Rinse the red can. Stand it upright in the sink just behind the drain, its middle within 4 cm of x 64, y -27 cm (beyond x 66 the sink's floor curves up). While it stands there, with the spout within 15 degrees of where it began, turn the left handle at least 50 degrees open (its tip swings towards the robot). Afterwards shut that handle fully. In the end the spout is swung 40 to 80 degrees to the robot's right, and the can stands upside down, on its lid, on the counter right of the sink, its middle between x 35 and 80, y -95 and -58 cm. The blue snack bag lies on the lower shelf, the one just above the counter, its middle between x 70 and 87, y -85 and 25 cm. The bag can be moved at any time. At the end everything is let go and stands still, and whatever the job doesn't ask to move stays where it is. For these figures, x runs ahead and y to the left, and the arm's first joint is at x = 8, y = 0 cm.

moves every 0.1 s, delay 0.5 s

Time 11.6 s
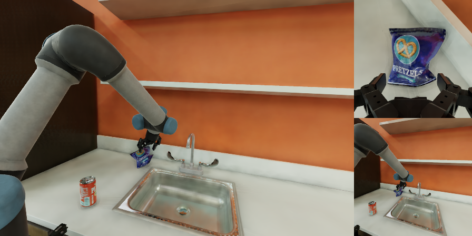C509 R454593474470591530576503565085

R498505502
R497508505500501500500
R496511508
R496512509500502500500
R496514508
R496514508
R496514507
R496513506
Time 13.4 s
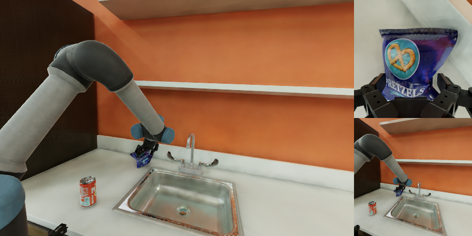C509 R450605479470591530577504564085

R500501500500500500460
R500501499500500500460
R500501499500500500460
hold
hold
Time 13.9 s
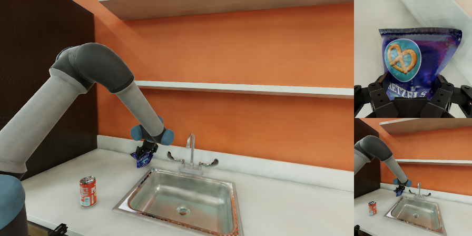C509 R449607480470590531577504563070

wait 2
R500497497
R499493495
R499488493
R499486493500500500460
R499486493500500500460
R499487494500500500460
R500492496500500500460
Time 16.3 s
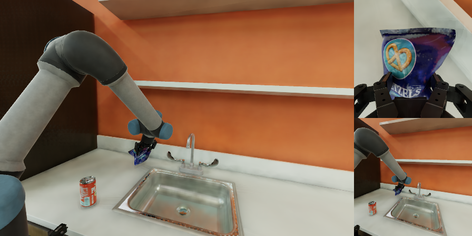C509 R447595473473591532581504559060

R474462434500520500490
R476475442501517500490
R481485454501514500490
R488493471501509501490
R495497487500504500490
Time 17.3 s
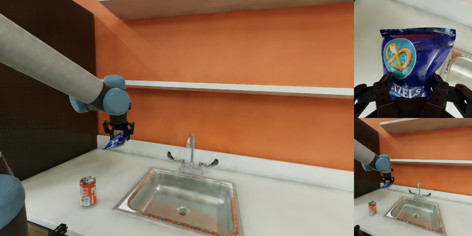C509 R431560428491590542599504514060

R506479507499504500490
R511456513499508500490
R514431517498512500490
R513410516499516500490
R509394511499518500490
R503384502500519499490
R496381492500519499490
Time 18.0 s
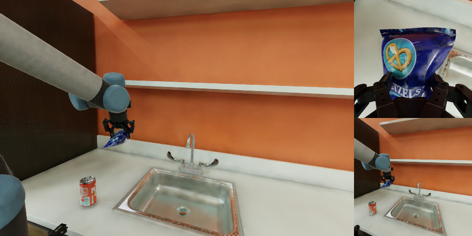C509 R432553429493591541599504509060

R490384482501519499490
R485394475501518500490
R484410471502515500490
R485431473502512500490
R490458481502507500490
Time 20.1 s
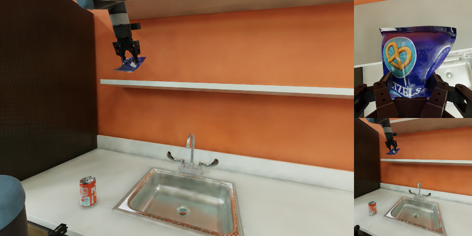C509 R440469454514591540592504460060

hold
hold
hold
hold
R500503500
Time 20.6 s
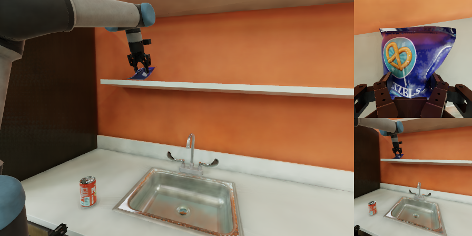C509 R445475474514591540592504460060

R500506500
R500507500
R500507500
R500504500501500500525
R500501499501500500525
R500499499500500500525
R500500499500500500520
R500500499500500500508
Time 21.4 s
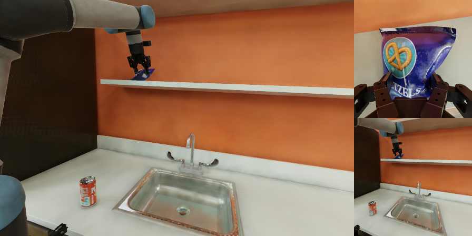C509 R445478475514591540592504460060

hold
hold
hold
hold
hold
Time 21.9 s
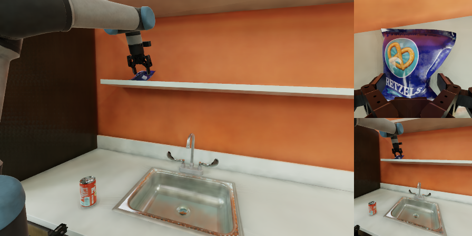C509 R445478474514590540592504460085

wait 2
R499496498
R499491496
R498487495
R498485494
R498490496
R498489495
R498488495
R498489495
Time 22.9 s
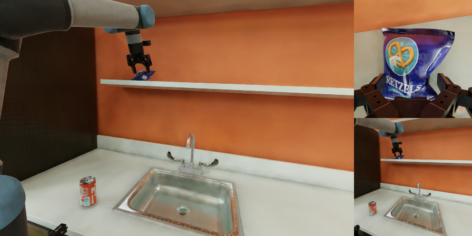C509 R445476473514591540592504460085

R498491496
R498491496
R498492497
R499496498
hold
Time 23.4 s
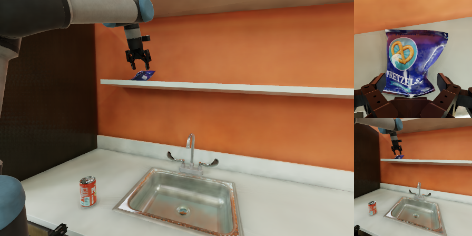C509 R444471471514591540592504460085

hold
hold
hold
R496498496500502500500
R485495483499506499500
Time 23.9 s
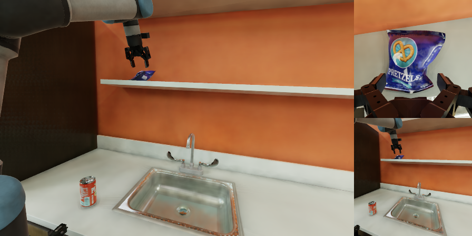C509 R444469470514591540592504460085

R472492464499512499500
R461489447499517498500
R458489436500520497500
R460490432501520496500
R466493435502519496500
R474495446502516497500
R484497464502511498500
R493499483501505499500
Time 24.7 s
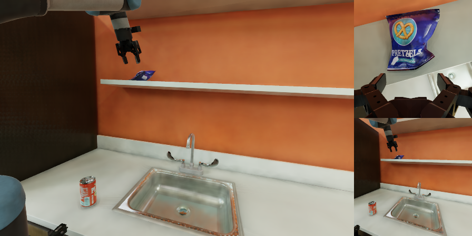C509 R432465453523590536583501444085

R498501496
hold
hold
hold
R500504501
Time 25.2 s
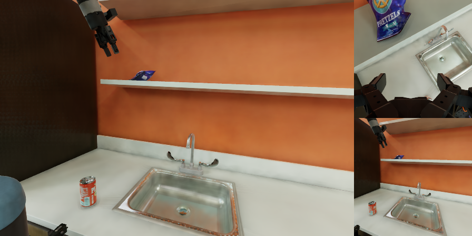C509 R421462432534588533569500427085

R500513502499501501500
R499526504499503501500
R498541505499505501500
R496554504500506501500
R494566501500507501500
R492575497500508501500
R491584492499510500500
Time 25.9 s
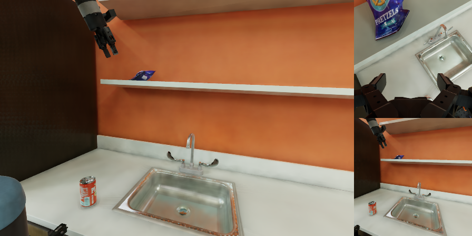C509 R421466432534589531568500426085

R490591485499510500500
R489596477500511500500
R488598468500510500500
R487598461500511500500
R487596454500510500500
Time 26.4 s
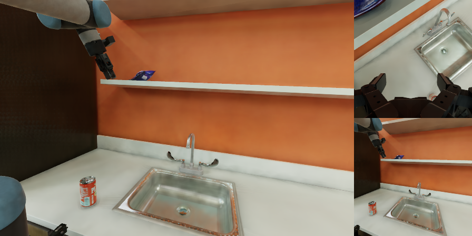C509 R418497432536589526559500419085

R488591448501510499500
R489583444501509499500
R491575443501509499500
R492565445501508499500
R494555449501507499500
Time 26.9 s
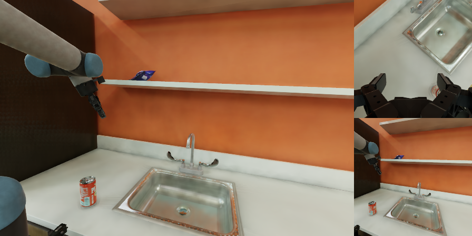C509 R413542418540590519544499410085

R496543456500505499500
R498531467500504499500
R498518479
R499507491
R500501498
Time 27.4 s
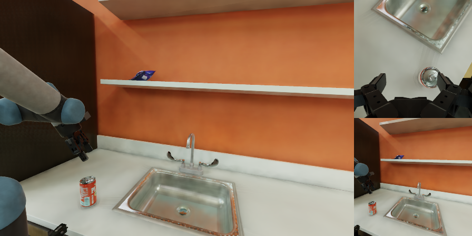C509 R409575392544589515532500405085

hold
hold
hold
R502504501
R503508502
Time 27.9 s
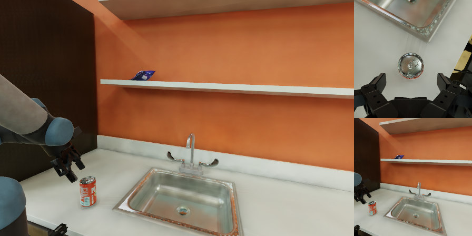C509 R409583383545588513529500404085

R505512502
R505513502
R506514501
R506515501
R506515501
R506515502
R506514502
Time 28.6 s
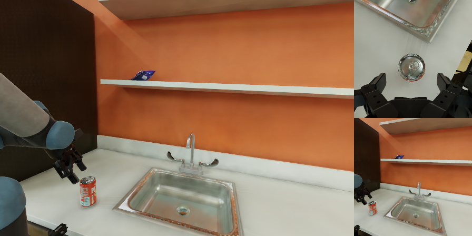C509 R410586384545588513529500404085

R507514501
R504509500
R504509500
R504509501
R504510500
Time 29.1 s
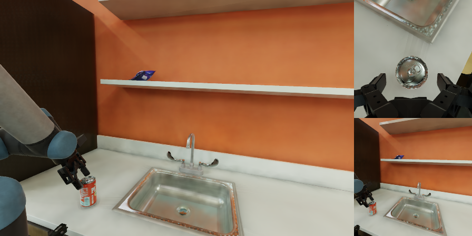C509 R413593385545588513529500404085

R503509500
R503509500
R503507500
R501504500500500500460
R500501500500500500460
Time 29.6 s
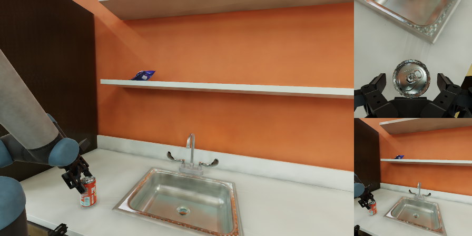C509 R415597386545588513528500404085

R500501500500500500460
R500501499500500501460
R500501499500500501460
R500501499500500500460
R499501499499500500460
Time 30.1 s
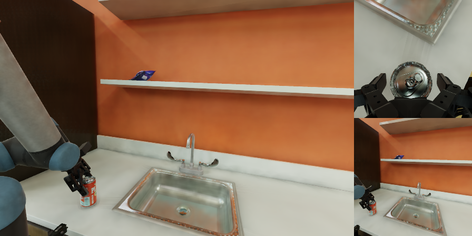C509 R416599386545588514528500404070

R499501499499500500460
hold
hold
hold
hold
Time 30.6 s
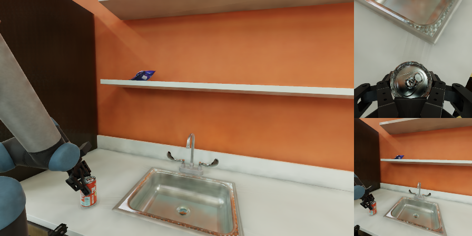C509 R416599386545588514528500404054

R501497500
R502493500
R504487500
R505485501
R505485502
R505487503
R503491503
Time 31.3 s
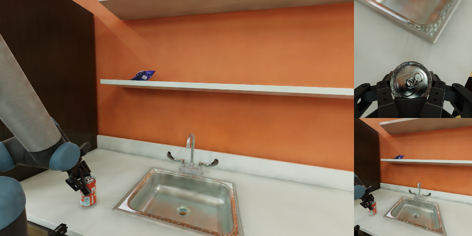C509 R416598386545588513528499404054

R502494503
R501497502
R501498502
R501498502
R501498502
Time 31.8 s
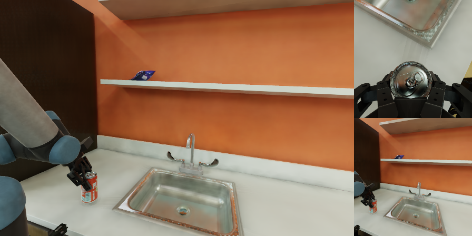C509 R418593386545588513528499404054

R501498501
hold
hold
hold
hold
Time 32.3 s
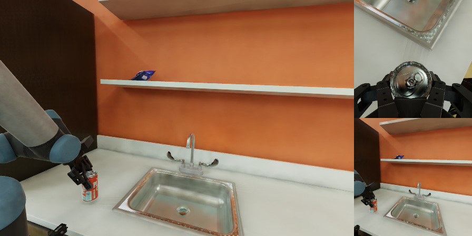C509 R418593386545588513528499404054

R506498508
R524493529500501500490
R551487555500502501490
R582485574500504501490
R609486577500504501490
R627491569500504500490
R629495551
R614500533500502499490
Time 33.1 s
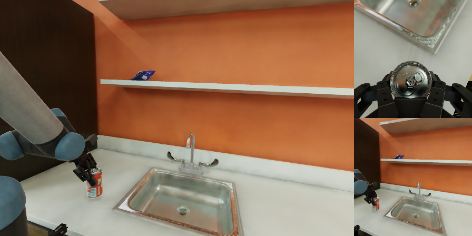C509 R426590395545588513527500404054

R577502516
R535502506
R508502501
hold
hold
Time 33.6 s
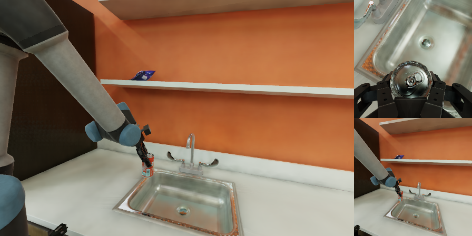C509 R473586422545588510523500403054

hold
R506508502
R522527506500501500490
R542553509
R555576508
R556586502500501501490
R547580496
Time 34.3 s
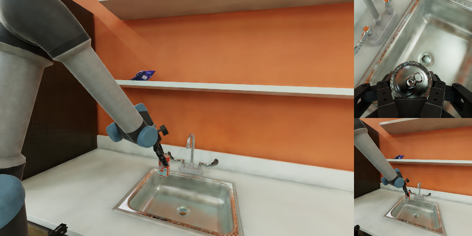C509 R488587425546588510522500402054

R531557494
R514527496
R503507499
hold
hold
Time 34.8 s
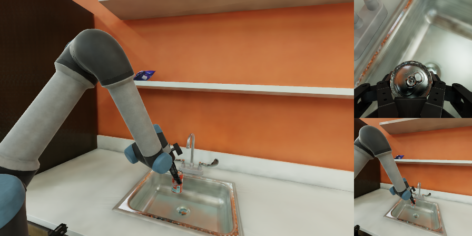C509 R507614428546588510520500402054

hold
R500503500
R500505500
R500507500
R500506501
R500504501500501499524
R500502500500501499524
R500501500500500500524
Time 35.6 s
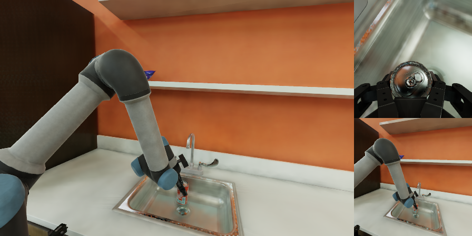C509 R513625426546589509520500402054

R500501500500500500520
R500501500500500500508
hold
hold
hold
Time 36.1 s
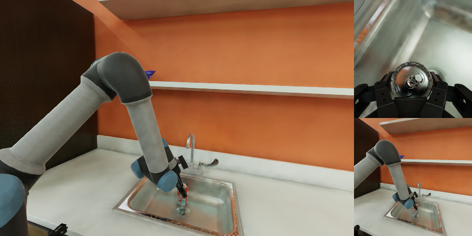C509 R513626427546588509520500402070

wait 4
R497497499
R495492499
R493487499
R493485499
R493484499
R493483499
R493482499
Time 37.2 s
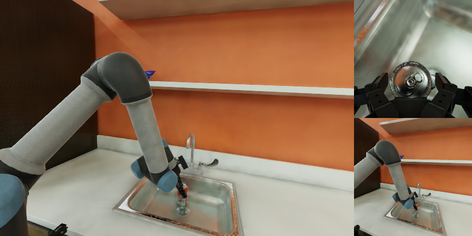C509 R512625426546588509520500402078

R492482499
R492483499
R492483500
R492483500500500500460
R491483500500500500460
